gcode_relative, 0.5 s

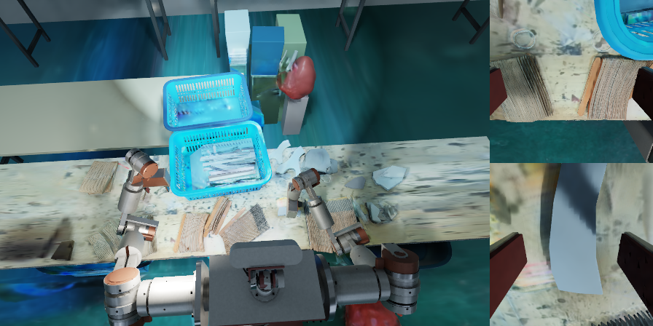R 423 -195 44, 0 0 -100, -99 16 0, 62. L 473 428 261, 2 0 -100, 0 -100 0, 84. Camera -82 42 1402, 51 -1 -86, -6 -100 -2

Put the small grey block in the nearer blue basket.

T1 G91 G1 X1.1 Y-2.4 Z-16.4 A0.0 B0.0 C0.0 S61.8
